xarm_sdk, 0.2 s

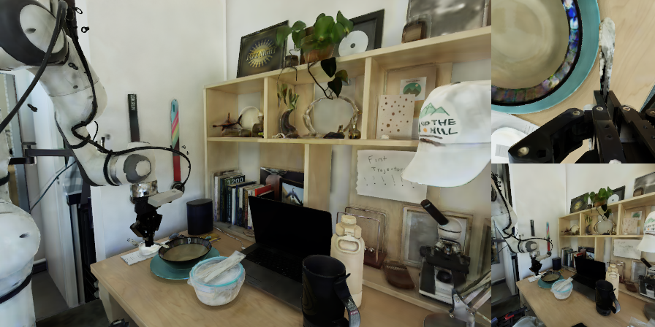R 350 252 130, 3 -6 -100, -87 -49 0, 8. Camera 85 -560 504, 65 75 -12, 75 -66 0
arm.set_servo_cartesian([349.9, 251.6, 130.3, -180.0, -3.9, -60.7])
arm.set_gripper_position(74)

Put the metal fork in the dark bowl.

arm.set_servo_cartesian([404.5, 240.9, 125.9, -180.8, -8.5, -66.0])
arm.set_gripper_position(4)
